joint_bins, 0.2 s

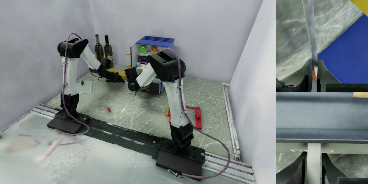R joints 56 113 59 24 53 25, 364 4 87, 95 -2 -31, -2 -100 1, 12. L joints -5 110 49 15 15 -90, 434 195 32, 66 -31 -69, 71 -3 70, 4. Camera -447 -266 627, 77 29 -58, 35 -94 0

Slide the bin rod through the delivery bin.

127 127 129 126 127 131 0 128 128 128 128 128 128 0
